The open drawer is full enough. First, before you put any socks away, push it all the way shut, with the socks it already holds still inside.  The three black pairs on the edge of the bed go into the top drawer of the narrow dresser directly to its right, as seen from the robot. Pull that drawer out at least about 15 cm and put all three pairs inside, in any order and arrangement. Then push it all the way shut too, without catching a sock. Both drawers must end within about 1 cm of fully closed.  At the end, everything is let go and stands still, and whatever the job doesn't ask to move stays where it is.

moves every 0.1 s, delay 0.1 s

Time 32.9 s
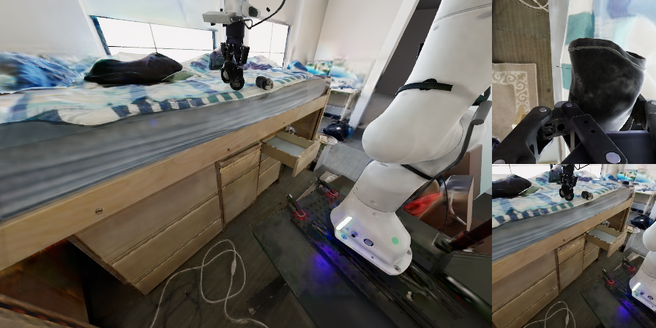C536 R485522440495600505427493568051e575458353

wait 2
R516501499
R530502499501499501490
R545503497
R541503497
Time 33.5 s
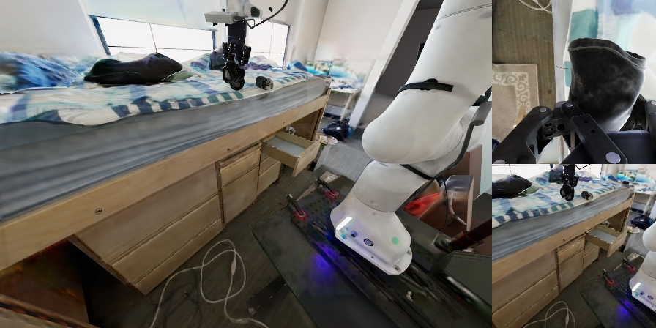C536 R490523441494600503427494568051e577457351

R544504496504499501490
R545505495504499502490
R550507494504499502490
R542507496504500502490
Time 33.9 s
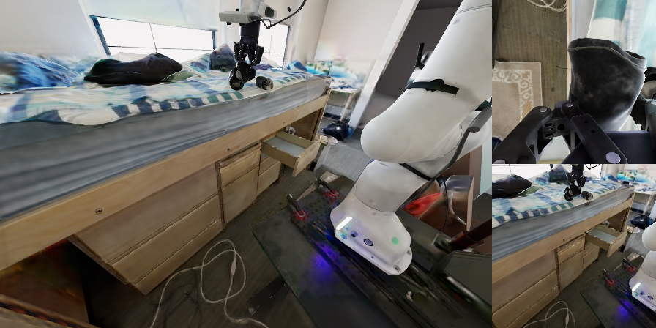C536 R502522440493600503427492568051e581454343

R544507496505500502490
R545508495505499502490
R550509495505499502490
R541508496504499501490
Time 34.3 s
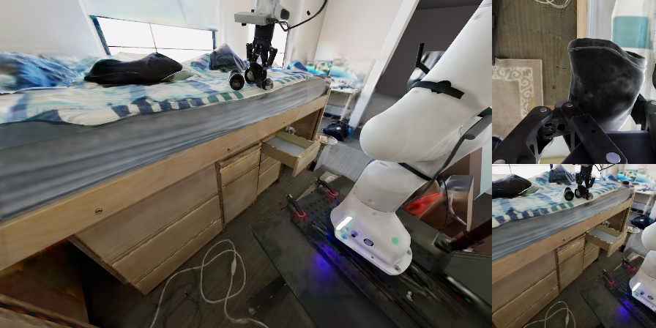C536 R514523439491599505427490567050e584453334

R542510497505500501490
R543512499505499502490
R547515501505499502490
R539513501504499501490
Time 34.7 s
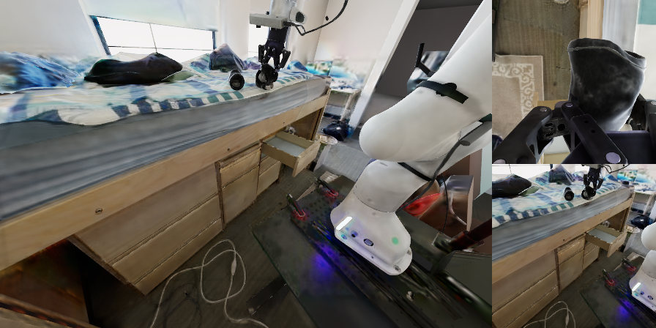C536 R526524439489599506427488567050e587452327

R537519505505500502490
R535524508505499502490
R538530512505499503490
R531526510505499502490
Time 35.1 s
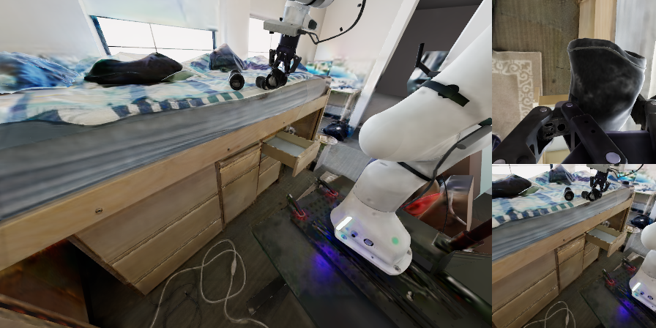C536 R536529441486599508427484567050e588452324

R528529513505499502490
R524532516505499503490
R524537519506499503490
R519532517505499502490
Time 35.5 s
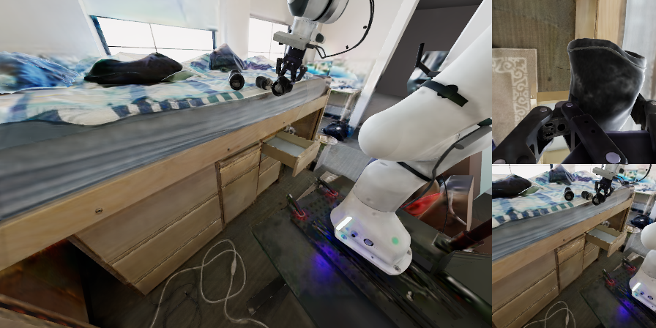C536 R544536445483598511428479566050e589452325

R518535520504499502490
R517537522504499502490
R519541526504499503490
R516535522504499502490
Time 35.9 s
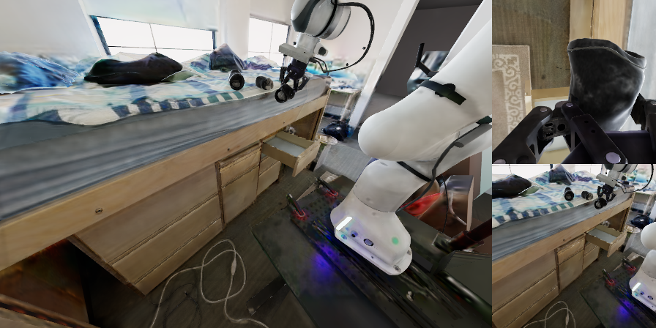C536 R549545450480597514428475565050e590452328

R517537523504499502490
R517537524504499502490
R519541526505498503490
R516534521504498502490
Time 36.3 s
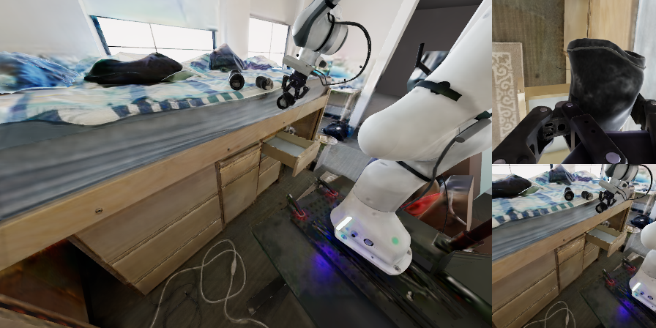C536 R554555457476596517429471564050e590452335

R517536522504499502490
R517537523504499502490
R519541525504499502490
R516535521504498501490
